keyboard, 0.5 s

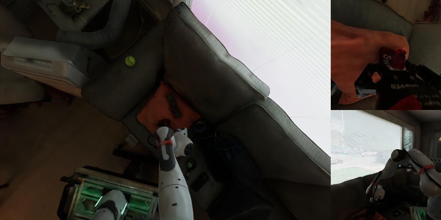R -15 963 -52, -40 87 29, -71 -50 50, 75. Camera 1133, 0 100 7, 100 0 0

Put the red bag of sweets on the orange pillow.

> x40
